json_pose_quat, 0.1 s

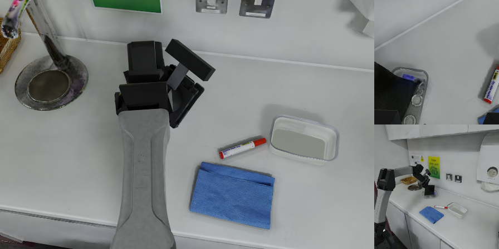R 509 109 177, 65 -23 -72, -47 -87 -14, 31. Camera 152 6 750, 49 11 -86, 21 -98 0
{"arm": {"position": [0.509, 0.109, 0.177], "rotation": [0.025, 0.892, -0.253, 0.373], "gripper": 0.031}}

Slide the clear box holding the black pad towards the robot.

{"arm": {"position": [0.536, 0.142, 0.124], "rotation": [0.054, 0.866, -0.322, 0.379]}}
